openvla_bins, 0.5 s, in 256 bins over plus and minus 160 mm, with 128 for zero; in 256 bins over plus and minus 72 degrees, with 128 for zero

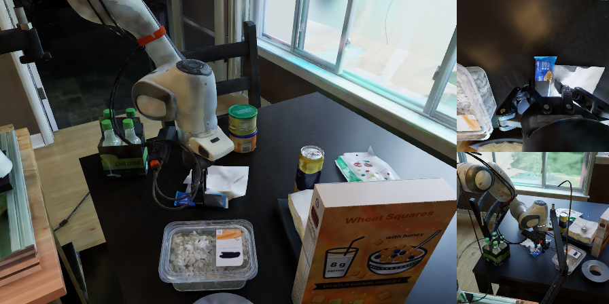R -70 115 846, -1 82 57, 3 -57 82, 62. Camera 602, 0 -81 -58

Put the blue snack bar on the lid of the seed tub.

128 128 127 128 128 129 22
